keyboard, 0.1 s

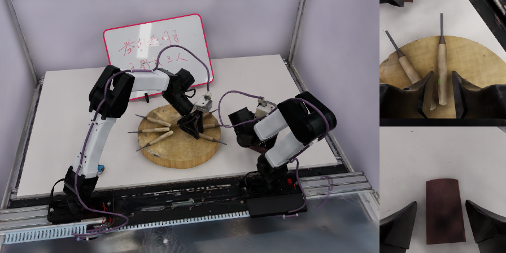R 268 1009 1011, 52 41 75, 82 0 -57, 84. L 35 974 987, 69 63 -35, -45 -1 -89, 28. Camera 1041, 0 69 72, 100 0 0

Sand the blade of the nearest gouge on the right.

L> x1
